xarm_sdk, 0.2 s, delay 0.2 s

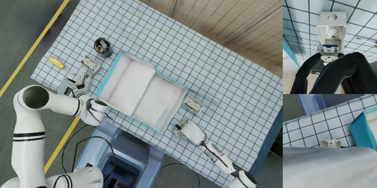R 309 -199 89, -41 14 -90, 37 93 -3, 76, tips -24 81 131, -36 143 142, -31 78 85, -43 79 67, -60 77 59. L 297 402 94, 58 1 -81, -15 98 -9, 33, tips 10 91 120, 31 120 144, 30 81 88, 41 81 70, 55 84 57. Camera 346 61 905, 6 3 -100, 45 -90 0
right.set_servo_cartesian([309.1, -199.3, 88.5, -178.4, -25.3, 157.8])
right.set_gripper_position(661)
right.move_thumb(-23.9, 81.3, 130.6)
right.move_index(-36.5, 142.9, 141.8)
right.move_middle(-31.3, 77.9, 84.8)
right.move_ring(-43.2, 79.2, 67.0)
right.move_little(-60.4, 77.1, 59.3)
left.set_servo_cartesian([296.9, 401.7, 94.0, -173.7, 35.2, -167.8])
left.set_gripper_position(292)
left.move_thumb(10.3, 91.4, 120.1)
left.move_index(30.7, 119.6, 144.3)
left.move_middle(30.2, 80.8, 87.8)
left.move_ring(40.9, 80.8, 69.8)
left.move_little(54.9, 83.7, 56.7)

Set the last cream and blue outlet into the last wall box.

right.set_gripper_position(720)
right.move_index(-36.5, 142.4, 141.8)
left.set_servo_cartesian([296.6, 402.3, 82.0, -173.6, 35.2, -167.9])
left.set_gripper_position(0)
left.move_thumb(10.3, 91.4, 120.3)
left.move_index(30.7, 119.4, 144.3)
